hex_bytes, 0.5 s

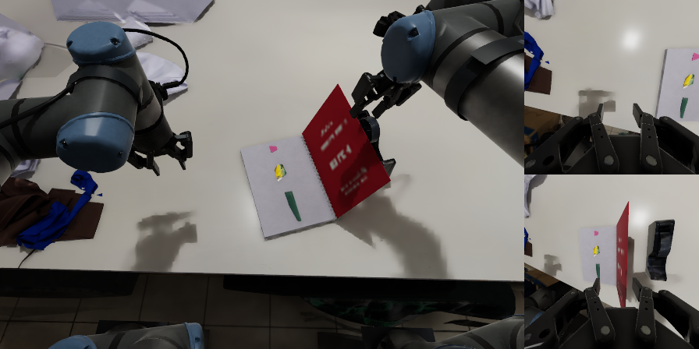R 226 478 406, -30 95 -8, 92 32 24, 59. L -210 548 309, 1 100 -4, 97 0 26, 53. Camera 744, 0 88 47, 100 0 0

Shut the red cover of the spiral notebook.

7FE884A907E97F27F1538804802803800800800618
